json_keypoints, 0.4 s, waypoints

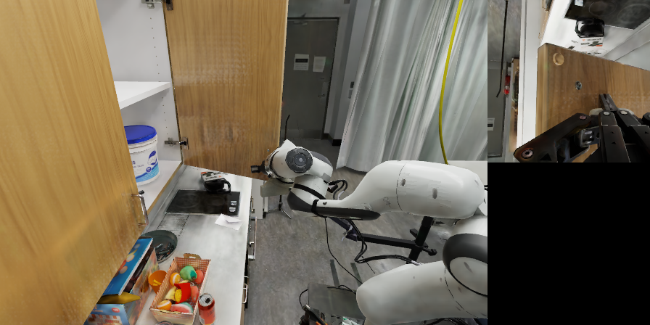R 435 -338 555, 38 -77 -51, 90 43 2, 0. Camera 328 521 1000, 19 -88 -43, -98 -21 0
{"arm": {"points": [389.7, -245.3, 616.0, 426.4, -342.4, 554.9, 444.4, -333.8, 555.3]}}

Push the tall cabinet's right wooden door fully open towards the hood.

{"arm": {"points": [380.6, -314.0, 618.2, 417.2, -411.6, 558.0, 435.1, -402.8, 558.0]}}
